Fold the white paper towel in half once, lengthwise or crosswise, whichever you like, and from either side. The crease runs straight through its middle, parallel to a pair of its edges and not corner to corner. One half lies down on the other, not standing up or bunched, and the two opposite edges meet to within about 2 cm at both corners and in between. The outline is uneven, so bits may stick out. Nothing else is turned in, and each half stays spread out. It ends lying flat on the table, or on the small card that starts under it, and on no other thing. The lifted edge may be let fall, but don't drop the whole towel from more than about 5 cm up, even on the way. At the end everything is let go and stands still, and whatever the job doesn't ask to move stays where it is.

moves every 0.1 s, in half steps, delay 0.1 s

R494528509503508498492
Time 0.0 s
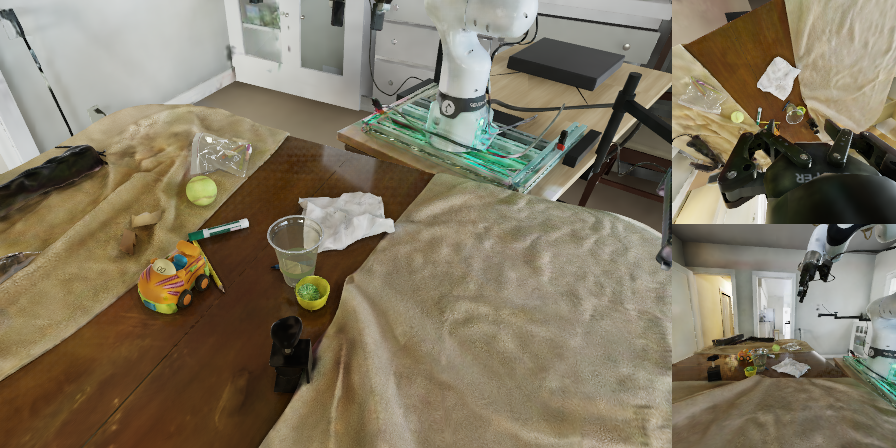C540 R507560434490595472566485427088e599492537

R488556518507514496492
R482578524508520495494
R473590527509524496494
R468594528508526497493
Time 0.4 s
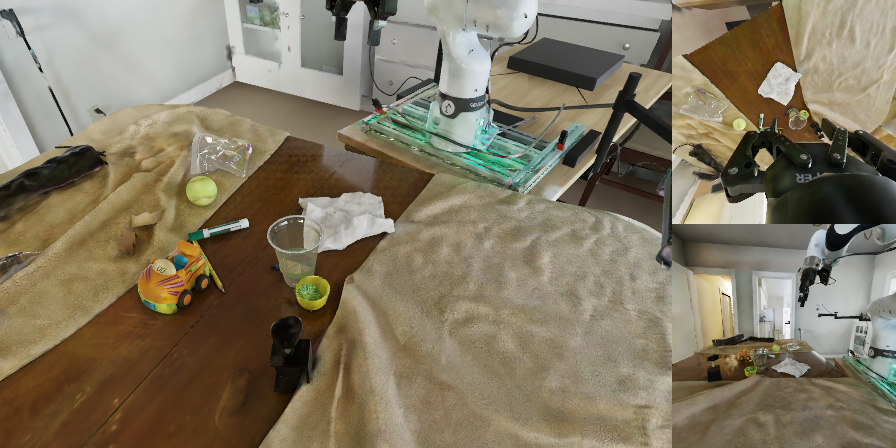C540 R507568436493596475562485423080e598492536

R468592528509528499493
R470592527509528499493
R470592527512528500492
R471590526512526500494
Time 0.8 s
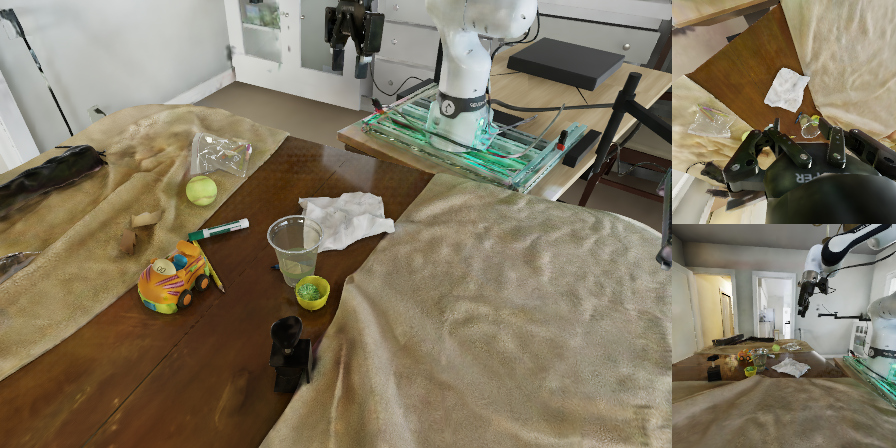C540 R505582440494598480551486415069e595490532

R470592524512526500492
R470594524511526498492
R472592523511526498495
R471594521511526498493
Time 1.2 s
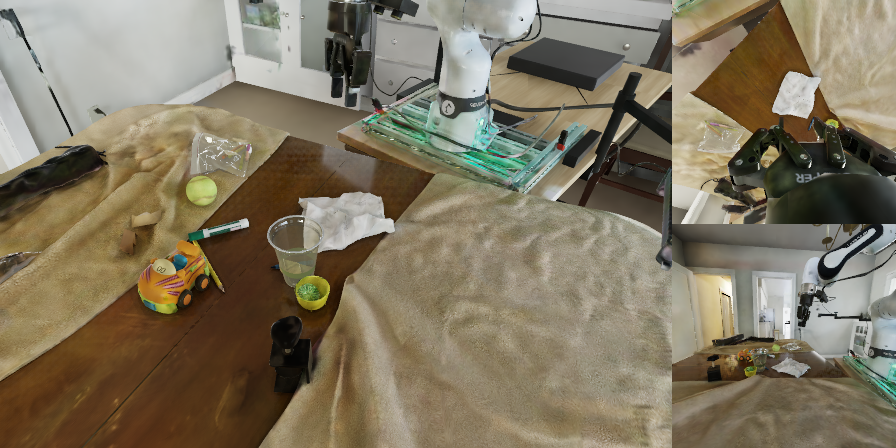C540 R503595444495599485540489409057e591488526

R473596520511526498493
R472594519511526498494
R473596517511526498493
R475598516511526498493
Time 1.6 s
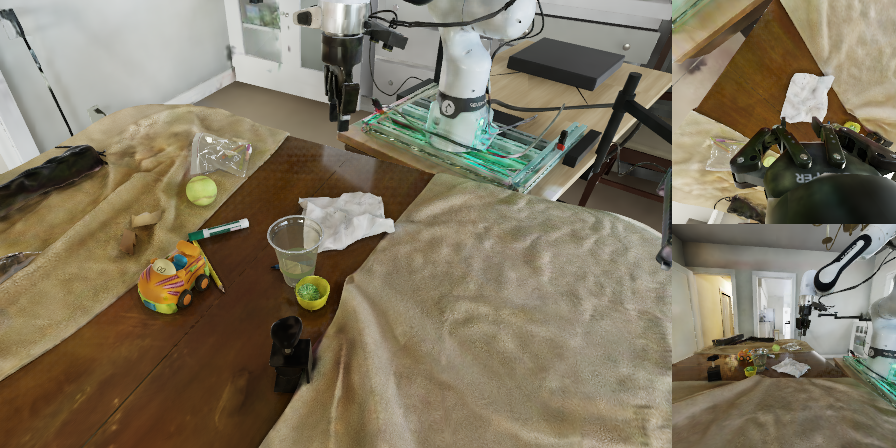C540 R501609447497600491528492404050e583486518

R477598515511526498494
R479600511511526498493
R480600510511524498492
R481594508511524498495
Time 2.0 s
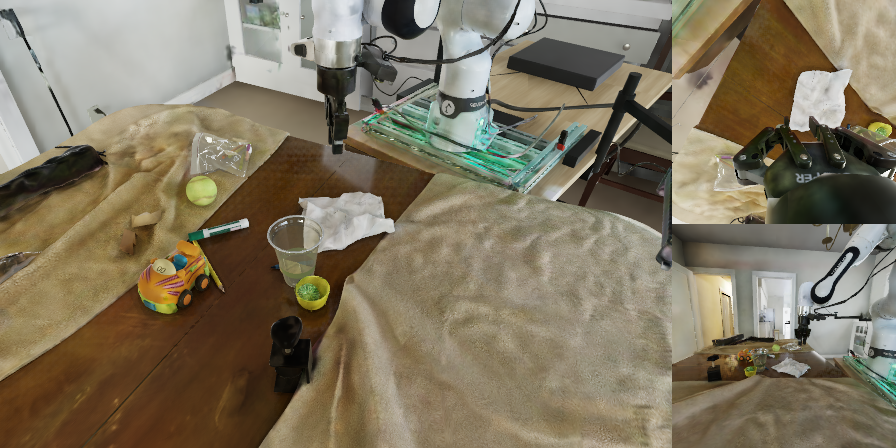C540 R499622449499600495517496402041e574486511

R481570503507518500500
R478558500504512499500
R478546495501506502500
R477542494
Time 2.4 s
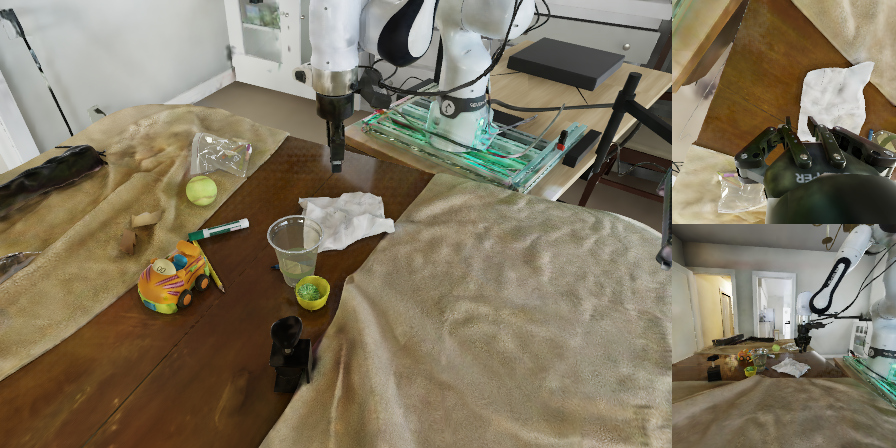C540 R500634451501600500508500400036e564487503

R478538495
R480534494
R481528496
R481524496
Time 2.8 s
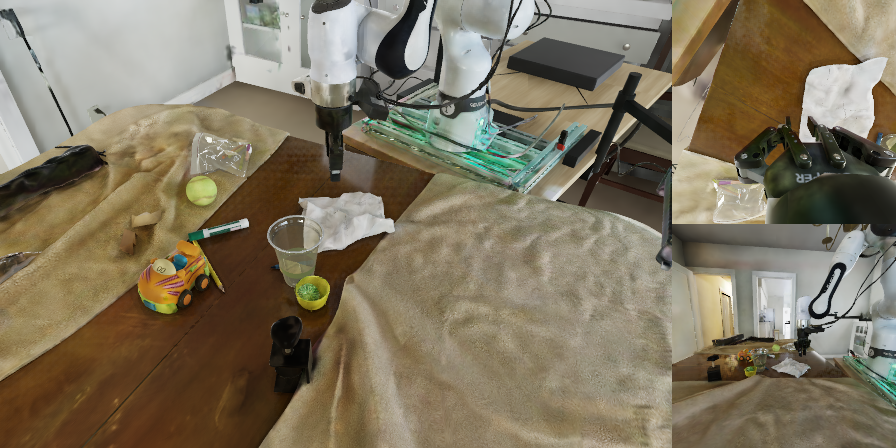C540 R499640451502600500507500400036e559489500

R481522496
R481520496
R481520496
R481514496
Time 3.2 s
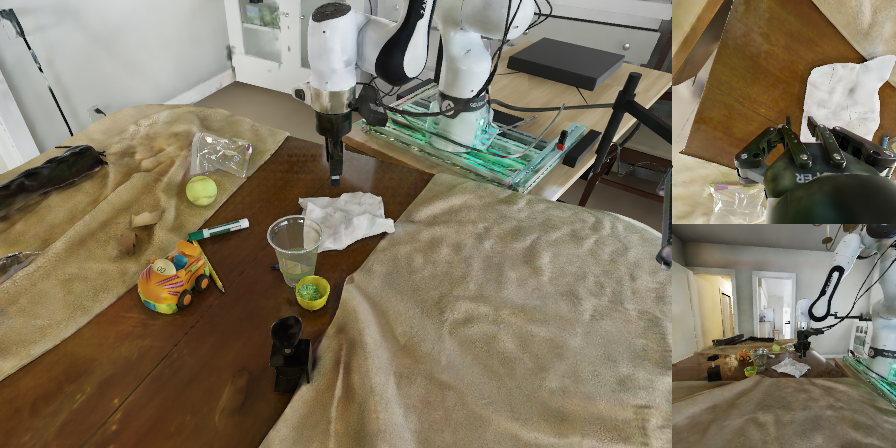C540 R499643451502600500508500400036e557490498

R481508496
R481504496
R482502498
R482500498
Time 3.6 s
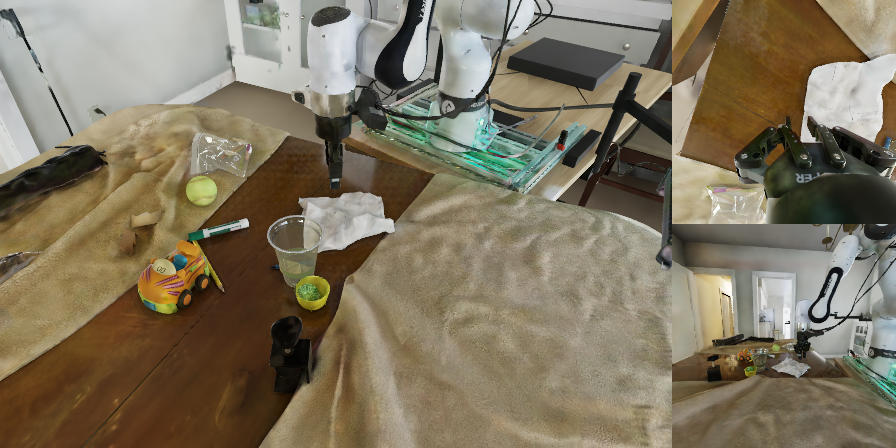C540 R499645451502600500508500400036e555491497

R482500498
R484502498
R491502497
R496502498
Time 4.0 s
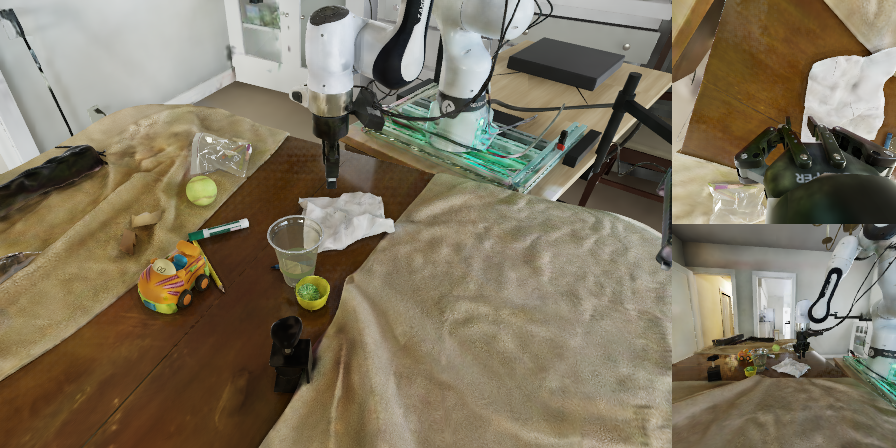C540 R497644451500600500507500400036e555491497

hold
hold
hold
hold
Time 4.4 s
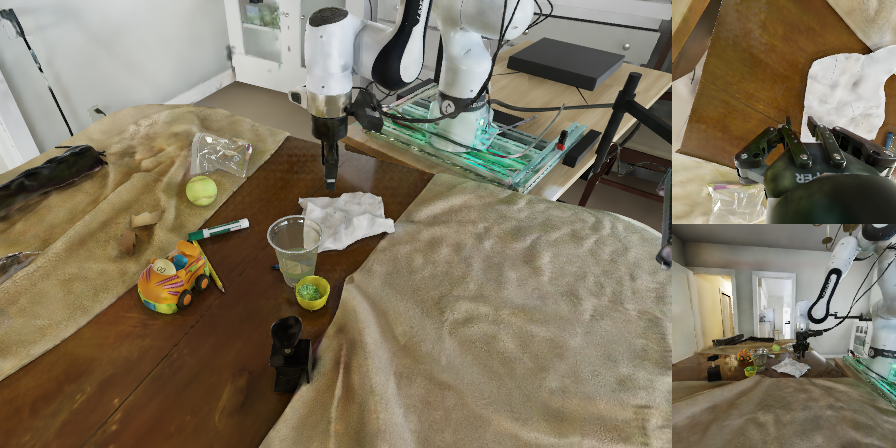C540 R497645451500600500507500400036e554491496

hold
R501502502
R503506501
R503510501
R504514502
R504518502
R504520502
R504522502
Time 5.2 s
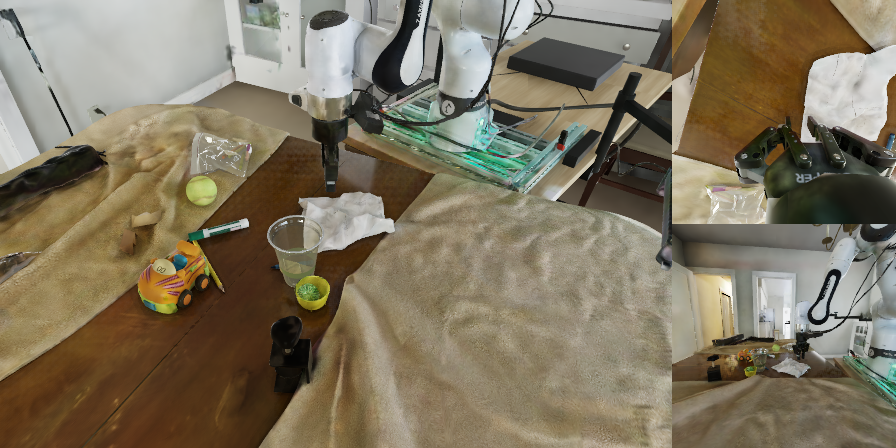C540 R497646451500600500507500400036e553492496

R504522502
R501522502
R501522502
R499520503
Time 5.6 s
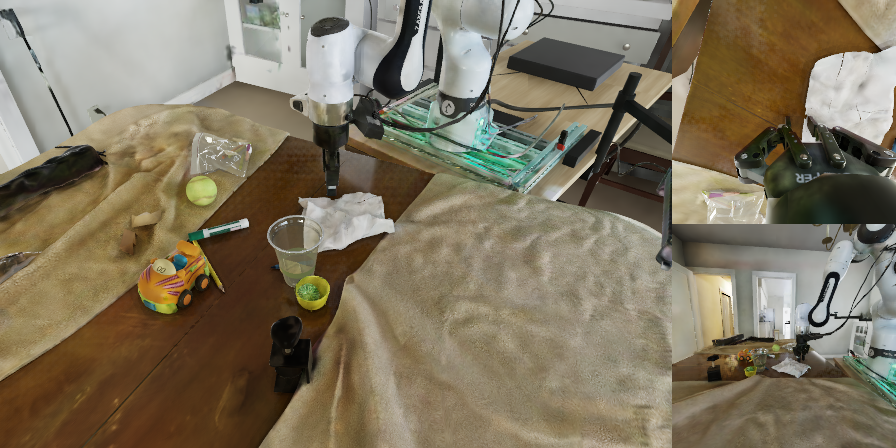C540 R497649451500600500507500400036e551493494

R499520503
R497514502500502500465
R500500500500500500465
R500500500500500500468
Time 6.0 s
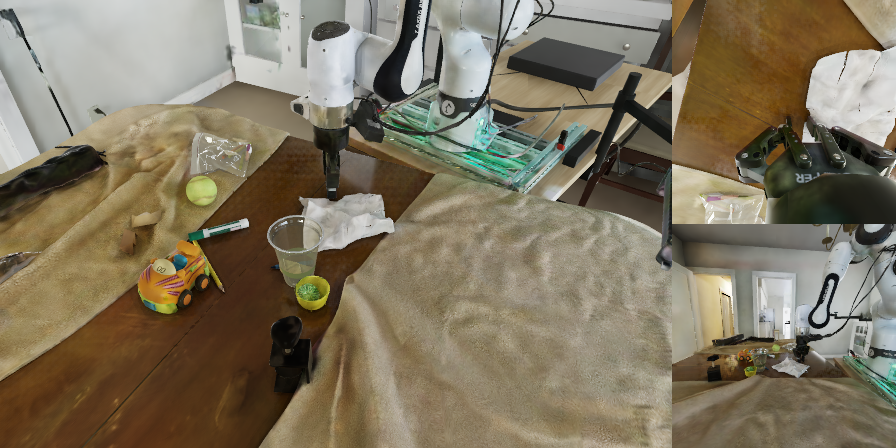C540 R497651450500600499507499400028e549494493

R501500502500500500477
R501500502500500500486
R501500502500500500495
hold
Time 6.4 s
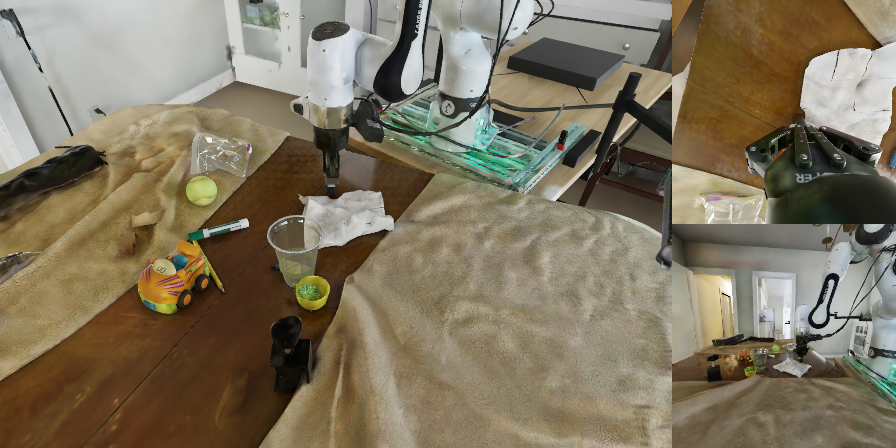C540 R497651450500600499507499400000e549494493

hold
hold
hold
hold
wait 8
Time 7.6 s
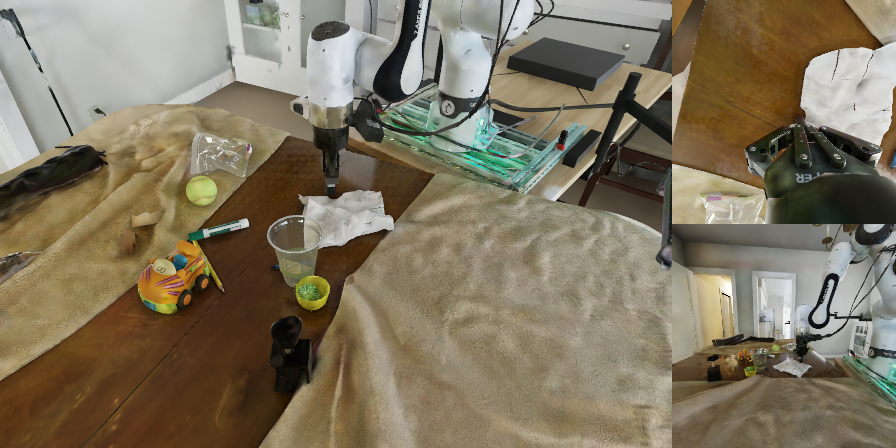C540 R497651451500600500506500400000e549494493

hold
hold
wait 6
R499484498
R499468498
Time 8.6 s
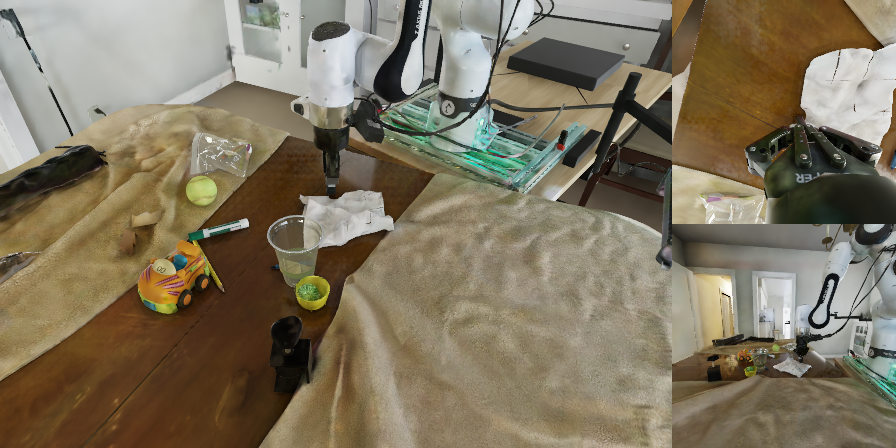C540 R497651451500600499506499400000e550493493

R502466503500500500535
R505466511502500499535
R510470520503502498532
R514474525505502497523
